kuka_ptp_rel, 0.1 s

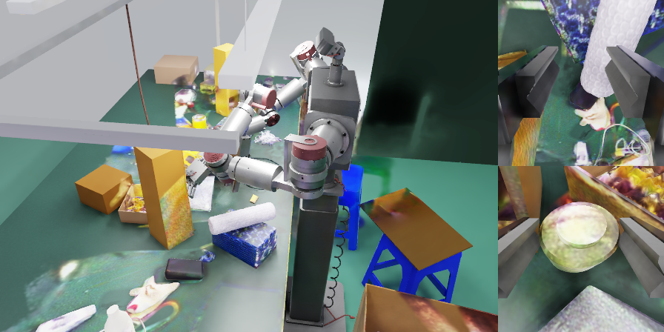R joints 150 -104 -111 -28 24 32 -19, 564 101 72, 60 56 -58, 74 -66 12, 58. L joints 2 96 -33 -97 -89 135 19, 284 218 262, 14 24 -96, -68 73 8, 36. Camera 62 1369 1151, 11 -82 -56, -99 -14 0

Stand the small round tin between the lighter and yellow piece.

R: PTP_REL {A1 -0.14, A2 0.11, A3 0.09, A4 -0.54, A5 -0.15, A6 0.39, A7 0.06}
R: GRIP(39.7)
L: GRIP(36.5)
